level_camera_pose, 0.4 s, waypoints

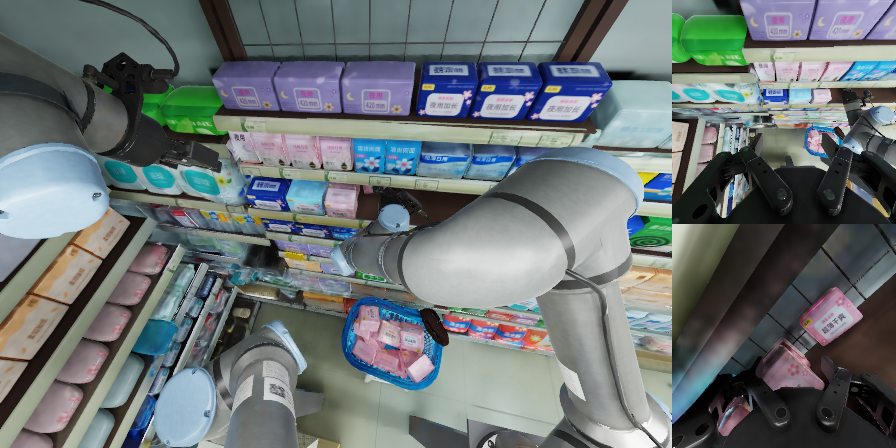R 120 696 640, 11 0 99, 68 73 -8, 88. L -295 337 370, 10 88 46, 98 0 -21, 88. Camera 764, -8 83 55, 100 10 0
R530674410511500599568573492088 L426584342510588546598500479088

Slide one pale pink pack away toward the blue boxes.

R530674413511500599568573492088
